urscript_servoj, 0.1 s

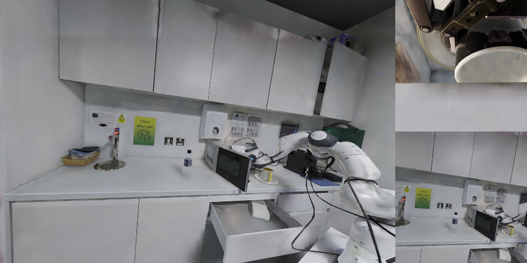R joints -42 48 56 -97 -145 135 -60, 849 -8 137, 92 -30 -25, 31 95 2, 80. Camera -28 909 466, 86 -50 -10, -49 -86 11
servoj([-0.7402, 0.8441, 0.9735, -1.6924, -2.5303, 2.3556, -1.0521])
rq_move(21)

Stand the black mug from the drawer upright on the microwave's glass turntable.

servoj([-0.6805, 0.9429, 0.9323, -1.5773, -2.5119, 2.3957, -1.1296])
rq_move(138)
